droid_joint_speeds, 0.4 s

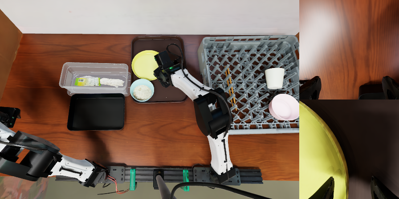R joints 29 131 97 -31 2 76, 477 -16 27, 39 15 -91, -67 -63 -40, 37. L joints 59 106 101 -79 -3 -26, 183 572 183, 0 12 -99, 100 -8 -1, 64. Camera 38 35 903, 34 1 -94, 1 -100 -1

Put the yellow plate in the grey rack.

[0.01, 0.02, 0.04, -0.02, 0.00, -0.01, 1.00, 0.00, 0.00, 0.00, 0.00, 0.00, 0.00, 0.28]
